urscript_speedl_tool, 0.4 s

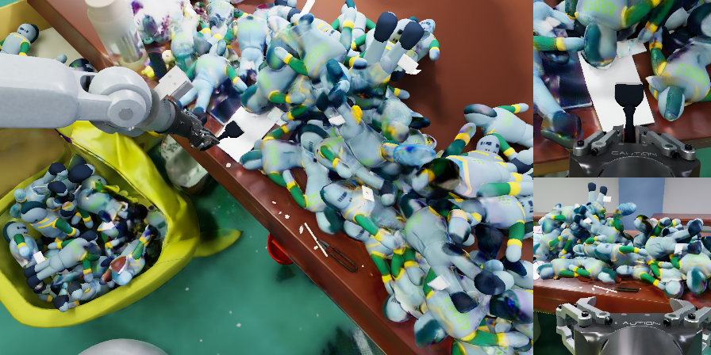R 17 633 -74, 53 29 80, 83 1 -56, 101. L -131 707 435, 39 88 26, 57 0 -82, 18. Camera 785, -1 90 43, 100 1 0

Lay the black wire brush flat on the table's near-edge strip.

speedl(in_tool([0.000, 0.000, 0.000, 0.00, 0.00, 0.00]), a=5) # right
rq_move(0) # right
speedl(in_tool([0.004, 0.030, -0.006, -0.08, 0.03, 0.35]), a=5) # left
rq_move(255) # left
